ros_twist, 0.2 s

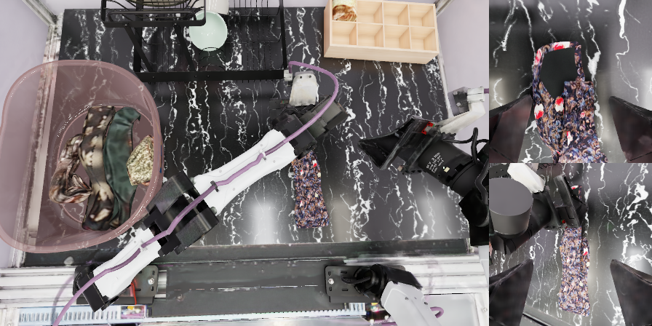R 299 -270 207, 72 42 -56, 12 -86 -49, 87. L 405 -148 26, 65 -12 -75, 1 -99 17, 86. Camera 155 8 718, 19 -2 -98, 0 -100 2

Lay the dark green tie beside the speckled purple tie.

right_twist: {linear: {x: 0.000, y: 0.000, z: 0.000}, angular: {x: 0.00, y: 0.00, z: 0.00}}
right_gripper: {position: 0.087}
left_twist: {linear: {x: -0.037, y: 0.047, z: 0.127}, angular: {x: 0.09, y: -0.05, z: -0.08}}
left_gripper: {position: 0.087}
